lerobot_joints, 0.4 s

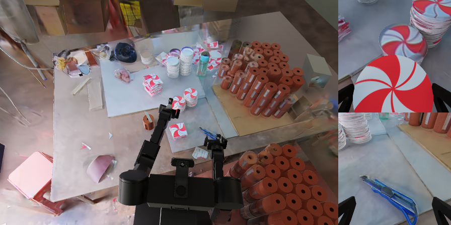R joints 5 6 -1 -106 -6 -1 33, 438 -241 101, 93 -2 -37, -2 -100 0, 99. L joints 34 1 -18 71 9 3 -52, 626 64 135, 76 -21 -62, -26 -97 1, 97. Camera -179 50 1384, 53 2 -85, 6 -100 2
{"right_j1.pos": 4.8, "right_j2.pos": 5.6, "right_j3.pos": -1.4, "right_j4.pos": -105.6, "right_j5.pos": -5.6, "right_j6.pos": -1.1, "right_j7.pos": 32.6, "right_grip.pos": 99, "left_j1.pos": 34.0, "left_j2.pos": 1.0, "left_j3.pos": -17.9, "left_j4.pos": 71.0, "left_j5.pos": 9.4, "left_j6.pos": 3.1, "left_j7.pos": -51.8, "left_grip.pos": 97}

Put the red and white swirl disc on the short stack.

{"right_j1.pos": 4.8, "right_j2.pos": 5.6, "right_j3.pos": -1.4, "right_j4.pos": -105.6, "right_j5.pos": -5.6, "right_j6.pos": -1.1, "right_j7.pos": 32.6, "right_grip.pos": 99, "left_j1.pos": 36.2, "left_j2.pos": 1.0, "left_j3.pos": -19.9, "left_j4.pos": 68.4, "left_j5.pos": 10.6, "left_j6.pos": 2.4, "left_j7.pos": -49.9, "left_grip.pos": 80}
